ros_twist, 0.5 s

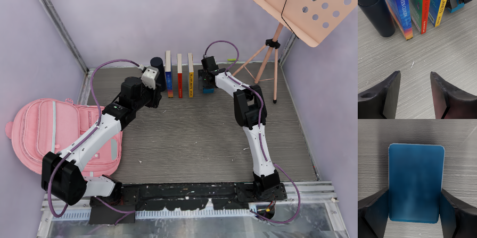R 564 -136 30, 62 2 -78, 5 -100 2, 61. L 362 117 241, 80 -41 -44, -46 -89 -1, 38. Camera -188 6 964, 51 2 -86, -2 -100 -4

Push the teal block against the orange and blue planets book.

right_twist: {linear: {x: -0.002, y: 0.000, z: -0.001}, angular: {x: 0.00, y: 0.00, z: 0.00}}
right_gripper: {position: 0.080}
left_twist: {linear: {x: 0.000, y: 0.000, z: 0.000}, angular: {x: 0.00, y: 0.00, z: 0.00}}
left_gripper: {position: 0.038}
